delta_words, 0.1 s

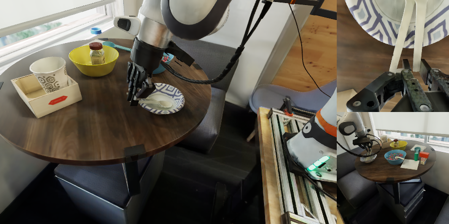R -69 319 397, -27 95 -14, 47 0 -88, 21. Camera 379, 7 67 74, 99 -10 0

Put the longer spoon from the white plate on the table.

R right 4 down 1 near 2 tipaway 0
